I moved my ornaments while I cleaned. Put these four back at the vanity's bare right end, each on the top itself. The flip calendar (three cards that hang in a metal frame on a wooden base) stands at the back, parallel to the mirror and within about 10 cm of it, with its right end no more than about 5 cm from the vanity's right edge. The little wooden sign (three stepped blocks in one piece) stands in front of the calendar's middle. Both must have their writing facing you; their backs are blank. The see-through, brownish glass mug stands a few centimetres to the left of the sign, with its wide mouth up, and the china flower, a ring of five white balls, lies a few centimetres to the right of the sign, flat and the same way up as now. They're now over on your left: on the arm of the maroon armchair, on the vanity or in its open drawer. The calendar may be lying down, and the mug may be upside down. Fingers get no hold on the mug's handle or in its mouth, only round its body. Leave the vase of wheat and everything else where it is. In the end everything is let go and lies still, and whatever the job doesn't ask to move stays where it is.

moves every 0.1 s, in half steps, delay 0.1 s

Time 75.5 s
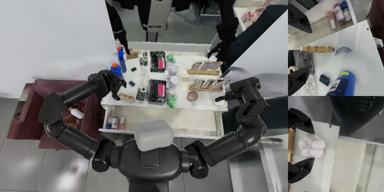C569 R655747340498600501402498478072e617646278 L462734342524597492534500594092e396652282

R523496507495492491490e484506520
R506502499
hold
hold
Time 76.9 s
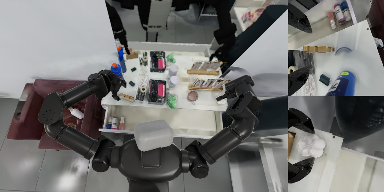C569 R657754341501600500403501476072e615650283 L462734342524597492534500594092e396652282

R500508498500500502520
R500504500500500502520
R500502500500500500518
R500502498500500500509
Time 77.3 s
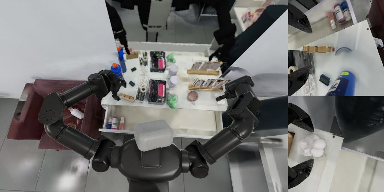C569 R657755341500600500403501476089e615650283 L462734342524597492534500594092e396652282

hold
hold
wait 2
R500472500
R500442500
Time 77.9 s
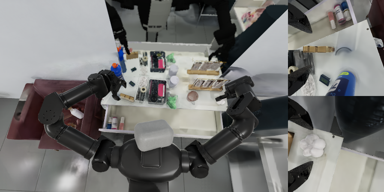C569 R657753340499600500403499477091e615648282 L462734342524597492534500594092e396652282

R500426502501498494500
R498426500503498490500
R473434495508500481500
R452444488511500474500
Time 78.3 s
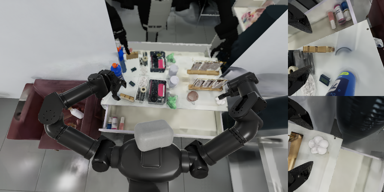C569 R656740340509600502403509477091e612639277 L462734342524597492534500594092e396652282

R422444485510496481500
R419440484510496483500
R451462492505498489500
R484484498
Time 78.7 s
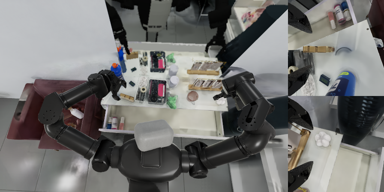C569 R642730337520598508405522476091e610629269 L462734342524597492534500594092e396652282

hold
hold
hold
L502510500500500500466
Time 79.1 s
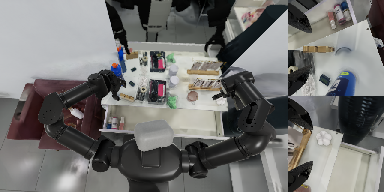C569 R643730337521597508405522476091e609627268 L462734342524597492534500594092e396652282

L506522497500498500466
L507532495498498500471
L505534493498498500486
L505534495
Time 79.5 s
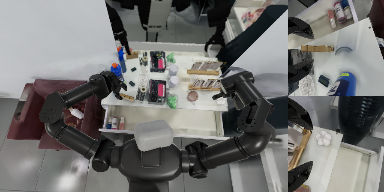C569 R643730337521597508405522477091e609627268 L463739343525597493532499595059e396653283

L505532493498498500500
L505532493
L505532493
L505532493
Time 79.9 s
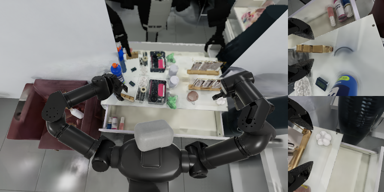C569 R643730337521597508405522477091e609627268 L465744342525596493532499595059e396654285

L505532493
L505534495
L505532495
L503520496498500502460
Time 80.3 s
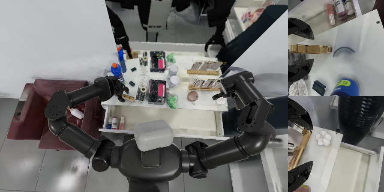C569 R643730337521597508405522477091e609627268 L466750341525597492532499595055e397656287

L500508496498500502460
L500504498500500500460
L500502498500500500468
L500502498498500500477
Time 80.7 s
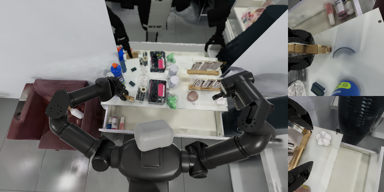C569 R643730337521597508405522477091e609627268 L466751341525597492532499595024e398656287

L500502498498500500477
L500502498500500500477
L484472500
L468440500
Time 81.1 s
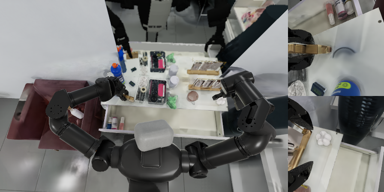C569 R643730337521597508405522477091e609627268 L464748340524597491532501595024e397654286

L475410507499494506490
L487400506495488511490
L523394505496488515490
L549396504496486517490
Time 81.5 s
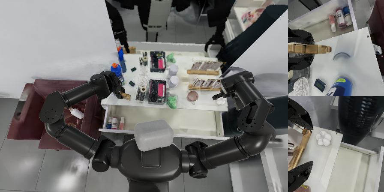C569 R643730337521597508405522477091e609627268 L464729340517598487523509597024e400647284

L539436503499494510490
L515476506
hold
hold
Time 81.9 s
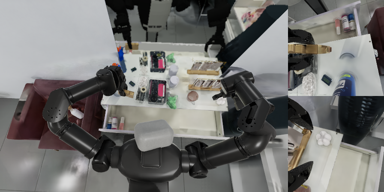C569 R643730337521597508405522477091e609627268 L469724340515598488522509597024e411640289

hold
L559494485500512496490e524492515
L687488431494540483490e578480549
L783484361484562472490e623478570
L685492395488542481490e586488546
L607496422493526489490e553498526
